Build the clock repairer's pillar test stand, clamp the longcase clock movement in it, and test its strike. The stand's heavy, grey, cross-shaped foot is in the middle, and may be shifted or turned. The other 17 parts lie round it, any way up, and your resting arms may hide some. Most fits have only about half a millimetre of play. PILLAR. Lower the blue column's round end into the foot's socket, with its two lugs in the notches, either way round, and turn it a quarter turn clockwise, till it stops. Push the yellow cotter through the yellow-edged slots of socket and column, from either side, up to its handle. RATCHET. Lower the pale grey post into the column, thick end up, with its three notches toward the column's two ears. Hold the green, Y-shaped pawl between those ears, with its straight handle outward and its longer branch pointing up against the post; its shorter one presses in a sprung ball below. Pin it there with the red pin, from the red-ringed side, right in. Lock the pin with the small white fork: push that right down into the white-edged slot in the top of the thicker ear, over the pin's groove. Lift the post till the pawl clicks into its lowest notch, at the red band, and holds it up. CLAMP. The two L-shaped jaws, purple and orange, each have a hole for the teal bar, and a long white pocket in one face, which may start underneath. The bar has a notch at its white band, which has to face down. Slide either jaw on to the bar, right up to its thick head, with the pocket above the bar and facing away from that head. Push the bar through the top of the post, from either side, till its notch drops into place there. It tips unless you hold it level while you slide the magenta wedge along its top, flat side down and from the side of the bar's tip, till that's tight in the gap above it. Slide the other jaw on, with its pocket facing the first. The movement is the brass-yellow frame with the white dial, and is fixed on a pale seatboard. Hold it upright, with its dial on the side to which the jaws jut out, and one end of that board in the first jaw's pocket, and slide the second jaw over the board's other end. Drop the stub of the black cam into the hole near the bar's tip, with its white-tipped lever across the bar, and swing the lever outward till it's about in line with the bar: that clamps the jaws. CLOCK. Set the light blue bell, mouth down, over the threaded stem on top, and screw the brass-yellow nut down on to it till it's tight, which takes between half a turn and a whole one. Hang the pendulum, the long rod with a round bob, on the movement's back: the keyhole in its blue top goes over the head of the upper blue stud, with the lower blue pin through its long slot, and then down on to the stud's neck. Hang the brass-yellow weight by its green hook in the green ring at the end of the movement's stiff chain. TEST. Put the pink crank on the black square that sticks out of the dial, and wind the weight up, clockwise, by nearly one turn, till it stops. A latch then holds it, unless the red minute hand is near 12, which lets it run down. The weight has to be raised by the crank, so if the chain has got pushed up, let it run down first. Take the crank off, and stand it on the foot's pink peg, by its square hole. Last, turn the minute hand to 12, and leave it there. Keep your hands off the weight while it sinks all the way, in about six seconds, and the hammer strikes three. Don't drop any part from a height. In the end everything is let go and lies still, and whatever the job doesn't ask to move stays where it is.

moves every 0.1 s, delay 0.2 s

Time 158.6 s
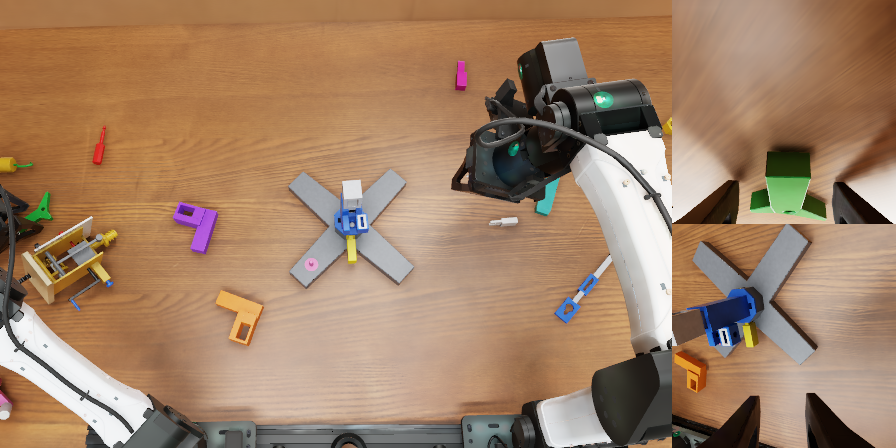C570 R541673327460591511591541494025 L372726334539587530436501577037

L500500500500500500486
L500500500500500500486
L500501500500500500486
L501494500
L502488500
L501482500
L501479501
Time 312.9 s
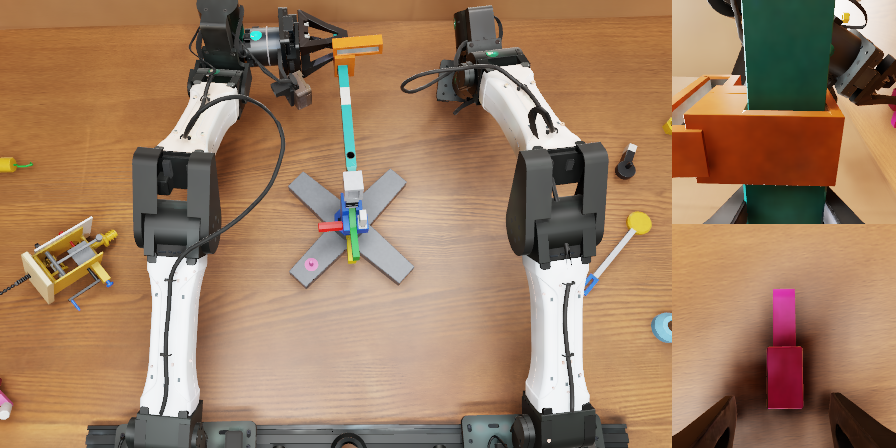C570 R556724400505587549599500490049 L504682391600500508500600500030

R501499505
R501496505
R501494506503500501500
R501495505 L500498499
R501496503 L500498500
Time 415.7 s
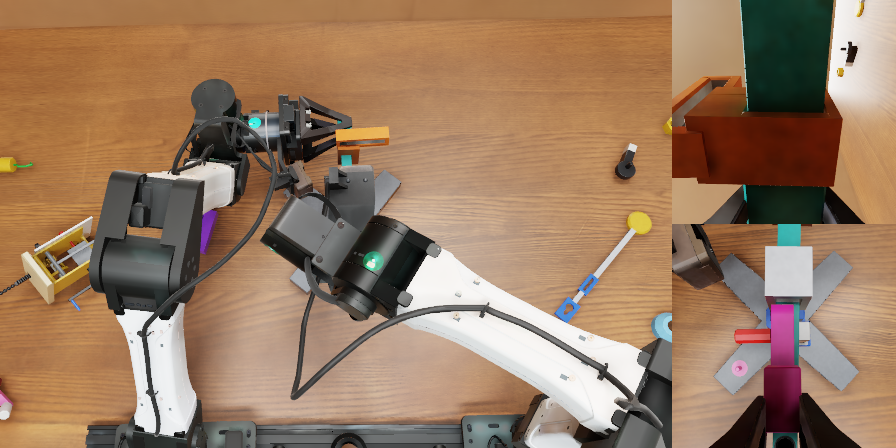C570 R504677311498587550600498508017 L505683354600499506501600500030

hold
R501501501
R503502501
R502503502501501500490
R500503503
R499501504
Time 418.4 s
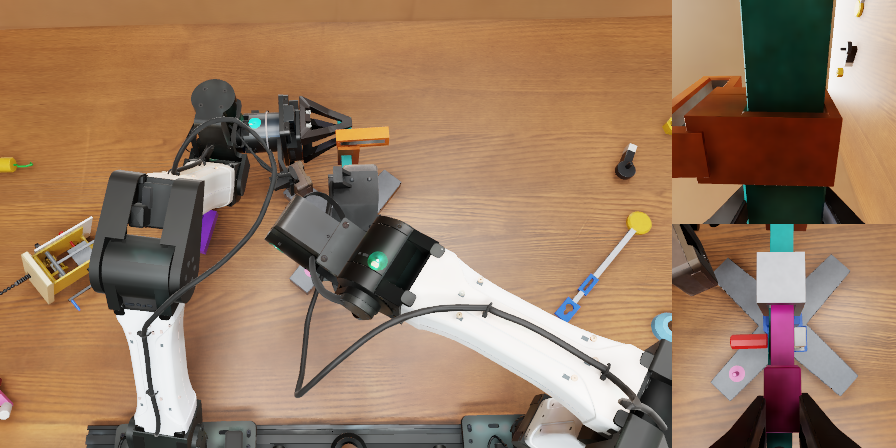C570 R505677312498586551600499507017 L505683354600499506501600500030

R499501504
R498501504
R498501503
R498500502
R498501501
hold
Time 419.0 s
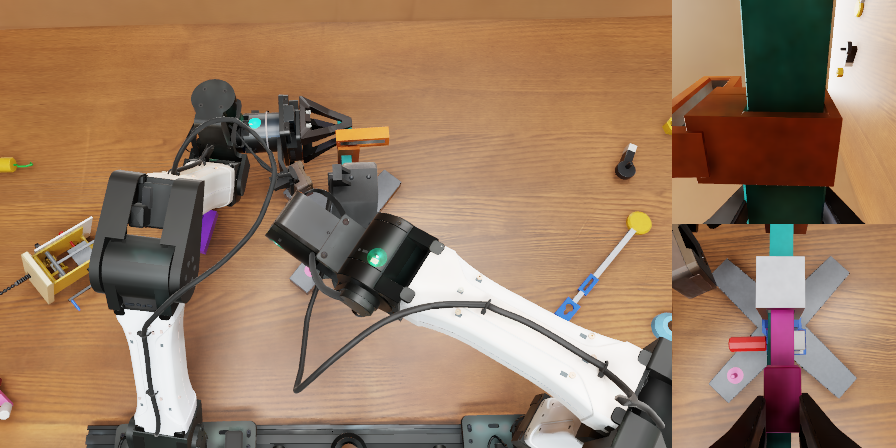C570 R505678313498586551600498507017 L505683354600499506501600500030

hold
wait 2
R499501503 L501500499500500499490
R500502506 L502501498499501498490
R500501509 L502503499497501498490
R500501509 L502505500495501499490
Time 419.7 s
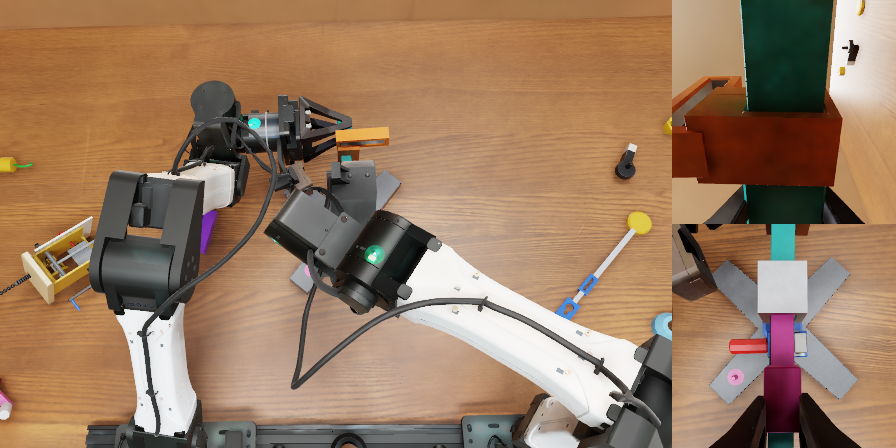C570 R505678314498586551600498507017 L505682354600498506502600503030

R500501509 L501505500495501500490
R499501509 L501504500495501500490
R499501509 L501504501496501500490
R499501509 L501504500496501500490
R499501506 L501504500496501500490
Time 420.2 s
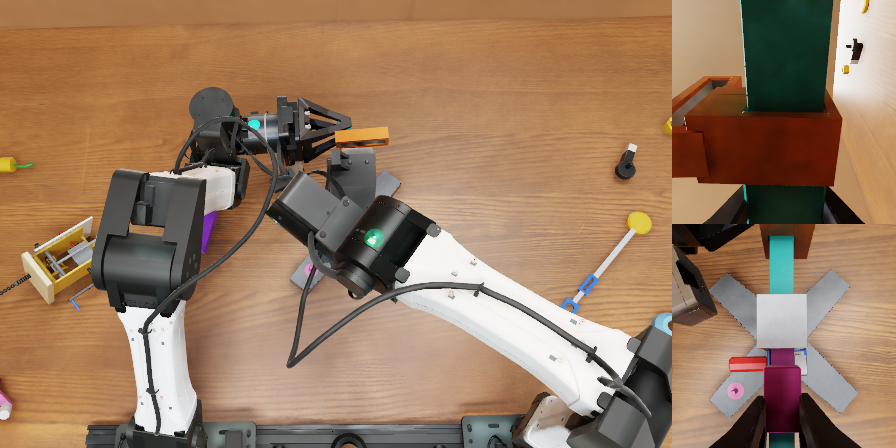C570 R504678318498586551600498507017 L505682354600497507503600503030

R499501506 L501503500497501500490
R499501508 L501502500
R500501508 L501502500
R500501507 L502501499
R501502505 L502501498
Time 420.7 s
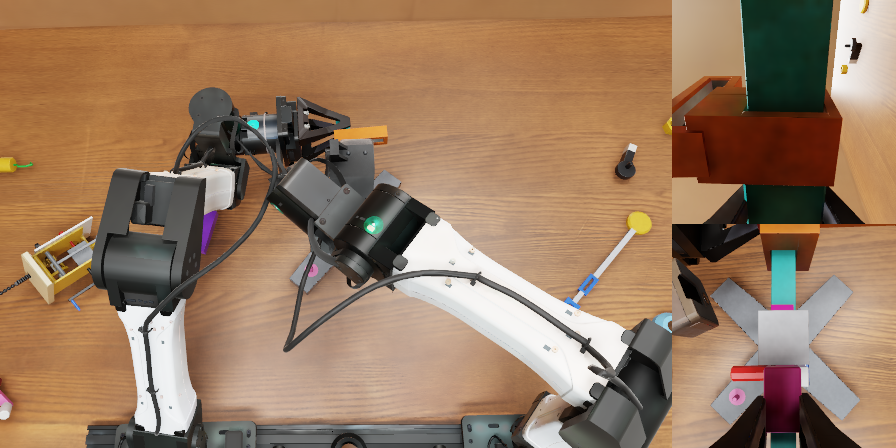C570 R504678321497587550600499508017 L505683354600497507503600500030

R501502505 L502500498
R501502505 L502500498
R501502504 L502500498
R501502504 L502500498
R501501504 L502500498
R501501504 L502500498
R501502504 L502500498
R501502504 L502500498
R501502504 L502500498
R501502504 L502500498
R501501504 L502500498
R501501502500500499514 L502500497
R501500500499499498512 L503500496500503500490
R501500500499499498509 L503500496
R501496498 L502500497
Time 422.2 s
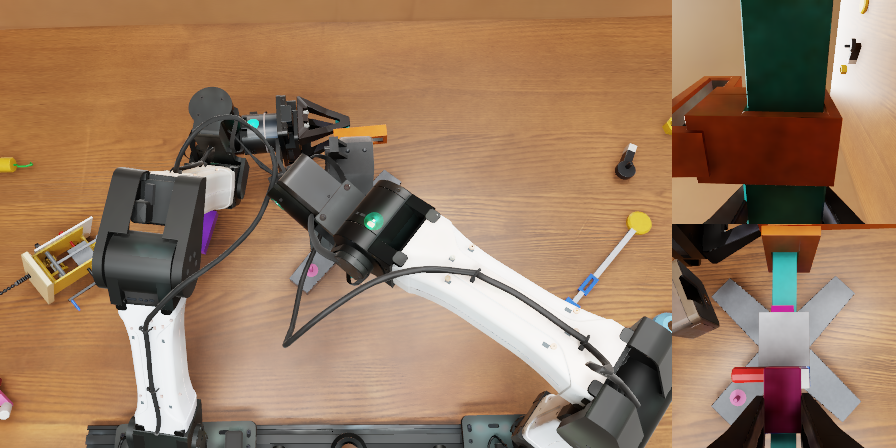C570 R504678321497587549600499508023 L505683354600497507503600499030

R501493497 L501500497500502500514
R501493496 L501500497500502500512
R501493496 L501500498500501500510
R501494496 L497496513503492499500
R501488492 L495494520503487498500
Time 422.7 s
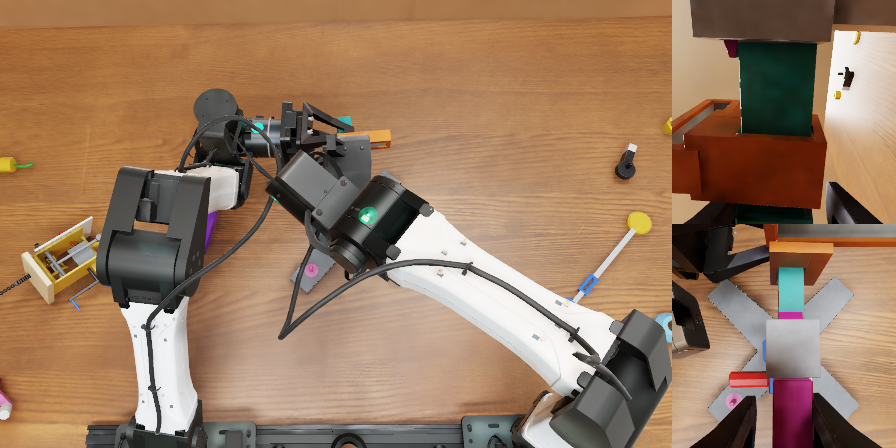C570 R504679322498587549600497508028 L506685349600498495502600496041

R500483489 L495494520503487498500
R498474486 L494495520502488498500
R498468484502500503500 L495496518501489499500
R496473487503500504500 L482497515500490499500
R497480492503501504500 L469498513501491499500
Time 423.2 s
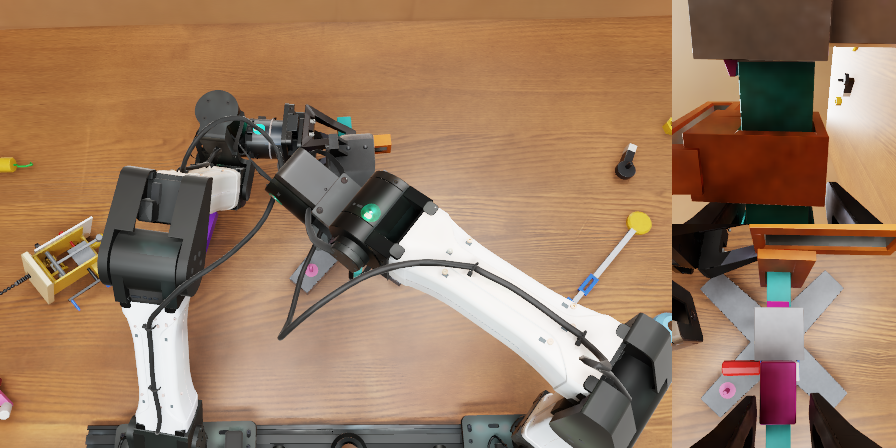C570 R505676320501589547599494509028 L507684349600497495503600498041

R500487494503501503500 L466496511496490499521
R500489495503501503500 L472497507486491499521
R500490495503501503500 L482496504480491498510
R500490495502500503500 L486491504478490497500
R500492496 L486487505477488497500
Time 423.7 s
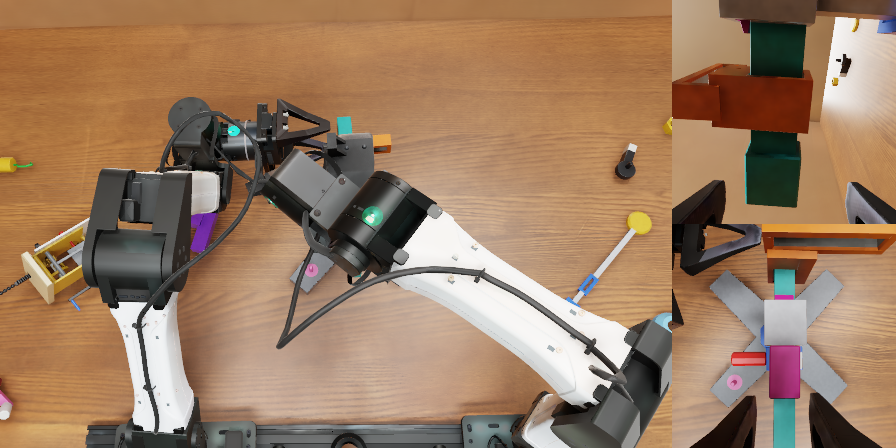C570 R504672318500588547600496509028 L497686351600497503503600491061

R501496498 L485482507478487496500
L484480509479485496500
L483482510478485496500
L483483509478485496500
L483484509479484496500
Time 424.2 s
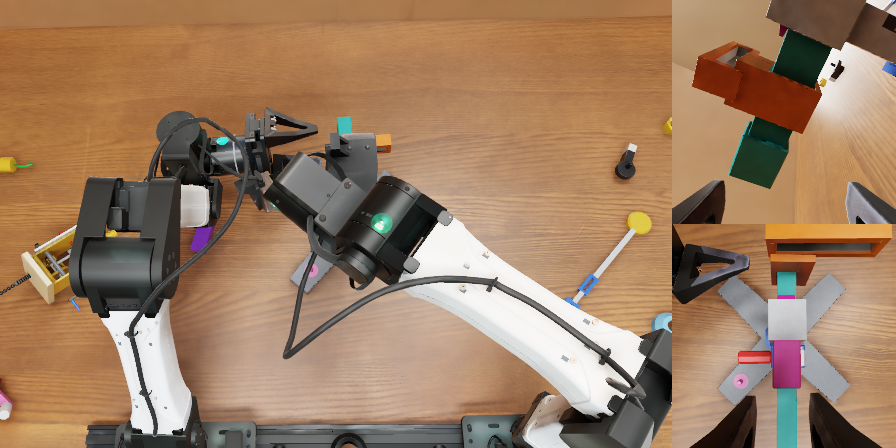C570 R504670317497587549600498508028 L493687349599497510506592462062

L483485509479484497500
L482486509479484497500
L481485510481484497500
L480487509481484497500
L481489508480484496500
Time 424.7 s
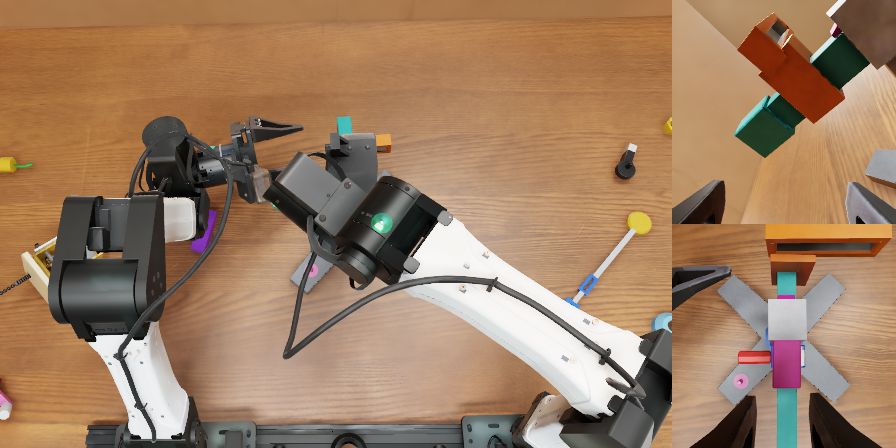C570 R504670317497587549600498508028 L488687348597501524516571431062

L480489508480484497500
L480490507480484497500
L480488507482484497500
L480489507482484497500
L479492507480484497500
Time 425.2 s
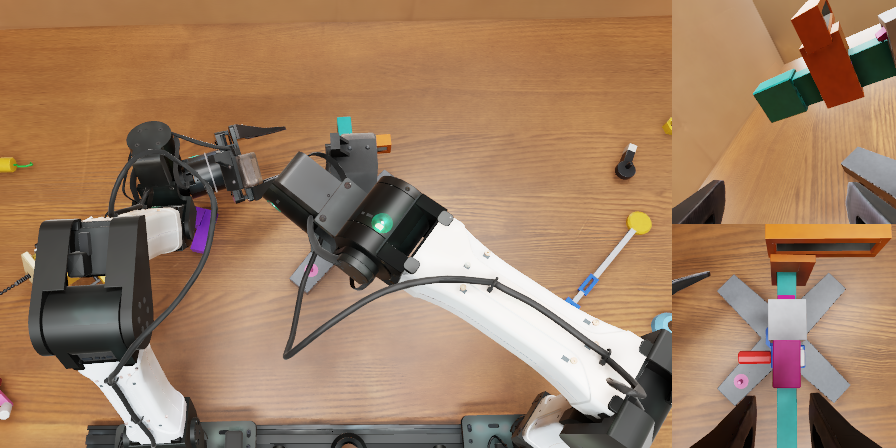C570 R504670317497587549600499508028 L482687348593507536529544415062

L480492507482484498500
L481491506486485498500
L483491506489487499500
L483493506489488499500
L484493506490488500500
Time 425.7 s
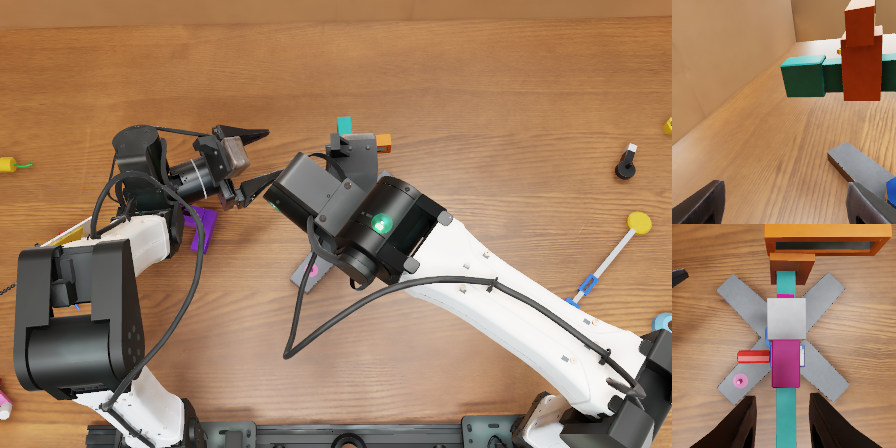C570 R504670317497587549600498508028 L477688347588515545542517411062

L484492506491488500500
L486491506494489501500
L488491506498491501500
L491491506501493502500
L492492506502494502500
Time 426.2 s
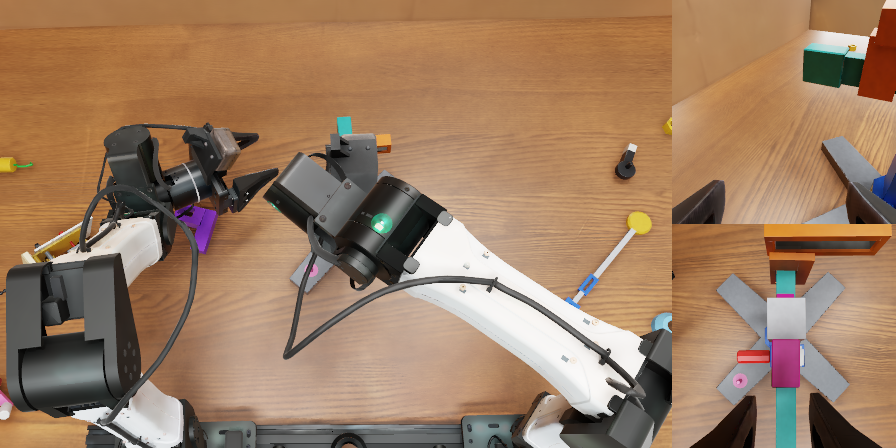C570 R504670317497587548600498508028 L474689347585521549550500413062

L492491506503495502500
L492491505503495502500
L494492504503496502500
L496495503502497502500
L498498502
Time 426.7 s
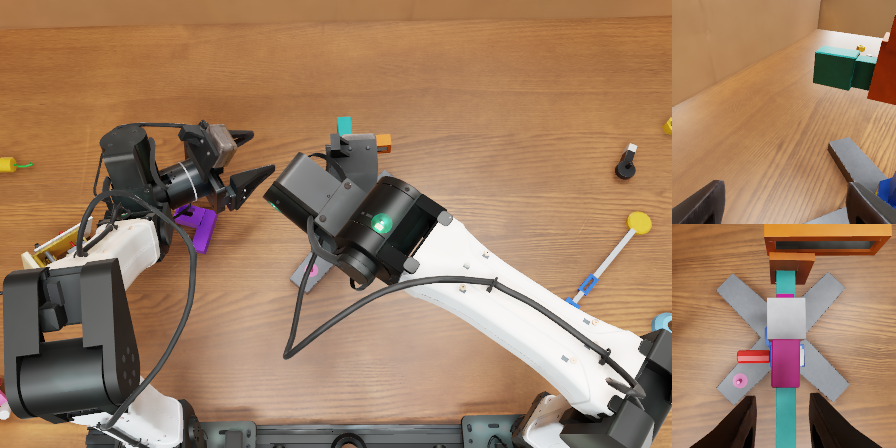C570 R504670317497587548600498508028 L473687348583521552553500415062

hold
hold
hold
hold
L496502498493497498500
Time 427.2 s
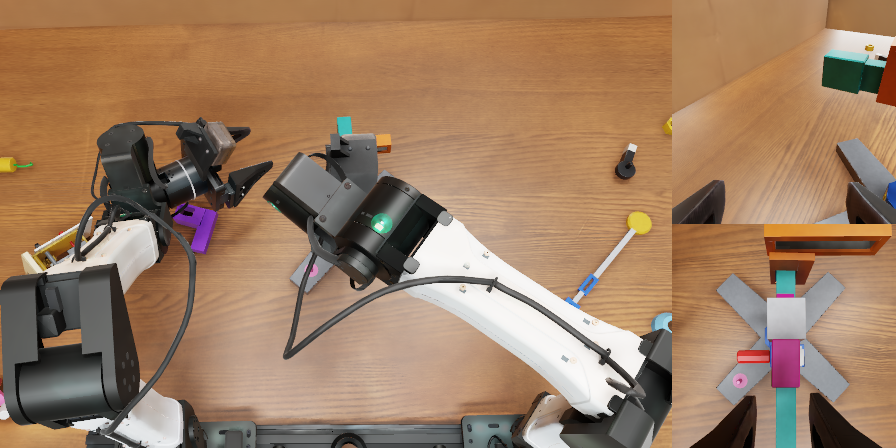C570 R504670317497587548600498508028 L472687349581522554555502417062

L491503497486494497500
L487503497482490496500
L486502499481489495500
L485501501481488495500
L485502502480487495500
L484499504481487496500
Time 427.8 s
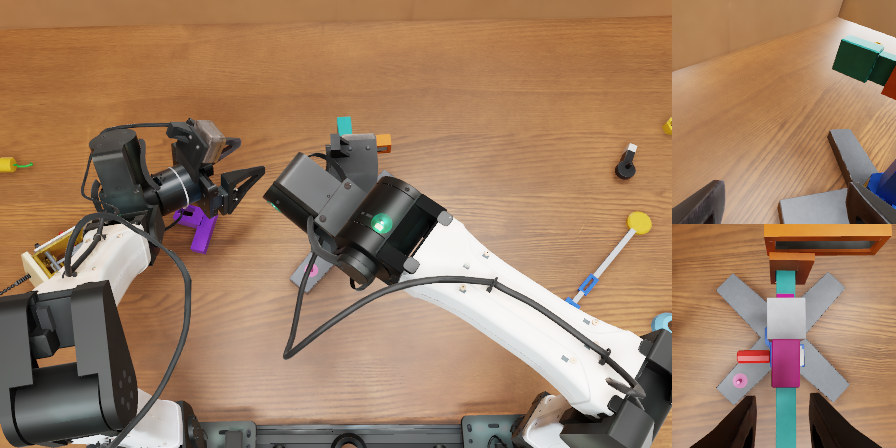C570 R504670317497587548600498508028 L468689346577531556562481424062

L484496506482486496500
L483495507483486496500
L483496506483486496500
L483497506483486497500
L483496507483485497500
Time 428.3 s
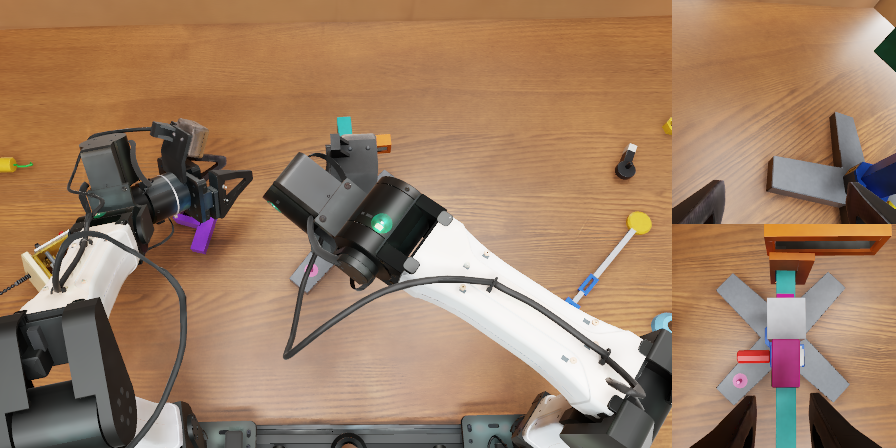C570 R504670317497587548600498508028 L462693343570545556572456446062

L483496507484485497500
L483497507483484497500
L483498506483484497500
L483498506483484498500
L483499506483484498500
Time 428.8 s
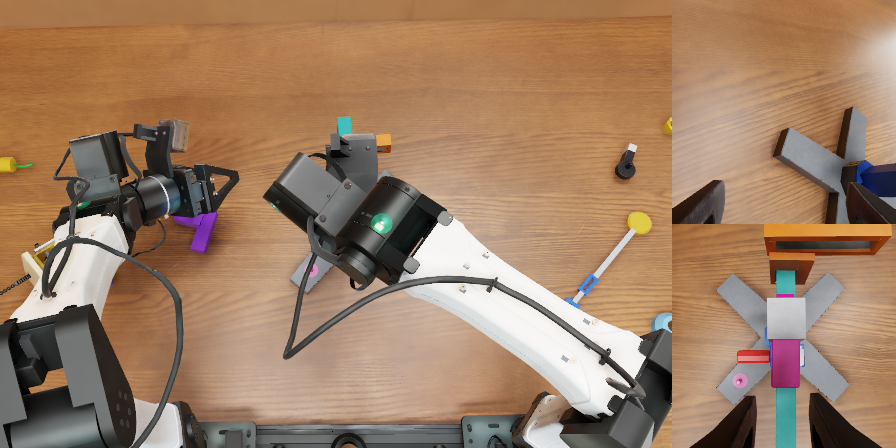C570 R505670317497587548600498508028 L456696341561558553577441476062

L483500507483484498500
L483502507482483499500
L483506507482483499500
L483510506481482499500
L483512505480482498500
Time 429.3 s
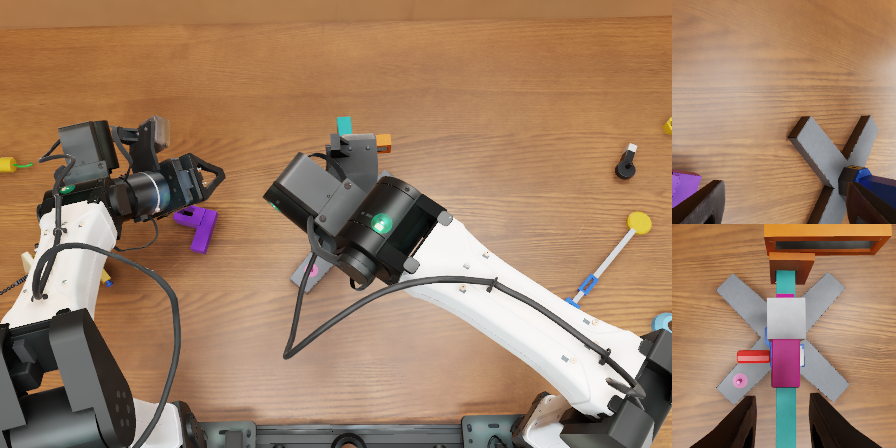C570 R505670317497587548600498508028 L451696340553570548577437507062

L484512505480482499500
L484511505480482499500
L484511505480481500500
L484512505480481501500
L485512505481481502500
